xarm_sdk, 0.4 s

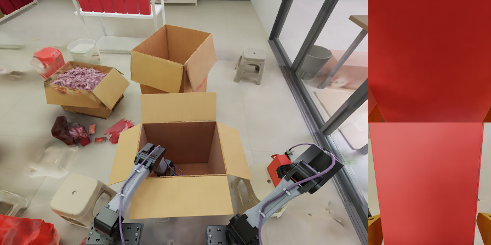R 301 -578 -68, 26 5 -96, 14 -99 -2, 92. L 321 105 -370, -5 2 -100, -52 -85 1, 86. Camera -104 -51 815, 64 2 -77, 2 -100 -1
right.set_servo_cartesian([301.0, -578.4, -68.0, -179.1, -15.4, 7.7])
right.set_gripper_position(842)
left.set_servo_cartesian([320.8, 104.9, -370.3, 179.6, 3.4, -31.5])
left.set_gripper_position(788)

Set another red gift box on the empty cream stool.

right.set_servo_cartesian([300.3, -577.3, -68.9, -178.9, -15.3, 7.7])
right.set_gripper_position(850)
left.set_servo_cartesian([331.3, 98.5, -373.1, 179.9, 1.1, -32.0])
left.set_gripper_position(639)
